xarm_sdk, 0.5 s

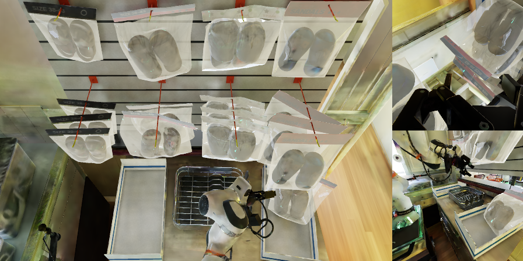R 500 -281 372, 36 -79 -50, 24 60 -76, 70. Camera -16 2 1504, 59 2 -80, 3 -100 0
arm.set_servo_cartesian([500.1, -280.5, 372.4, -123.3, 23.9, -170.6])
arm.set_gripper_position(704)

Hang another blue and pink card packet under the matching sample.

arm.set_servo_cartesian([518.9, -298.9, 354.3, -111.8, 13.9, -153.2])
arm.set_gripper_position(696)
